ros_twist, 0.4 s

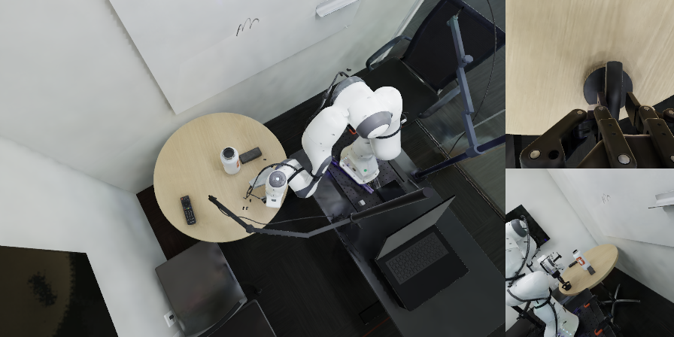R 495 -42 59, 0 0 -100, -99 -13 0, 28. Camera 715 140 1384, -15 -26 -95, -86 50 0

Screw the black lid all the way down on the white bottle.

twist: {linear: {x: 0.000, y: 0.000, z: 0.005}, angular: {x: 0.00, y: 0.00, z: 0.00}}
gripper: {position: 0.000}
